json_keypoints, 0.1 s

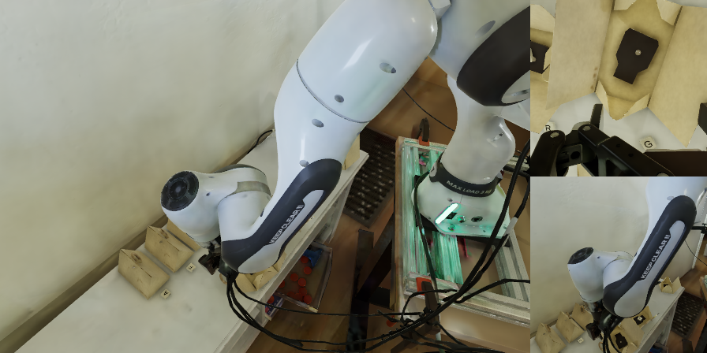R 482 251 74, -8 -25 -97, 33 91 -26, 88. Camera 298 571 764, 19 -64 -75, -96 -29 0
{"arm": {"points": [491.0, 280.4, 189.5, 463.7, 202.0, 87.4, 499.4, 299.9, 59.6]}}

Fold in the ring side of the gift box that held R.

{"arm": {"points": [479.4, 258.1, 187.3, 453.0, 185.1, 81.0, 489.1, 284.6, 58.8]}}
